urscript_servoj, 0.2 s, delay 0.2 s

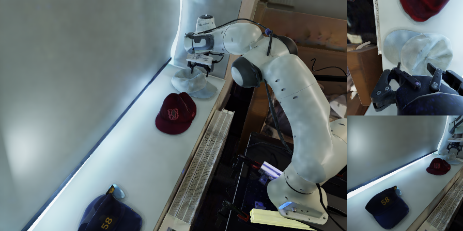R joints -31 56 -19 -67 19 120 35, 555 -524 84, 0 0 -100, 100 5 0, 87. Camera 267 507 905, 27 -61 -75, -91 -41 0
servoj([-0.5391, 0.9745, -0.3393, -1.1718, 0.3244, 2.0979, 0.6117])
rq_move(1)

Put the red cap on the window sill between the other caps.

servoj([-0.5143, 0.8920, -0.3559, -1.1918, 0.3051, 2.0360, 0.6286])
rq_move(0)
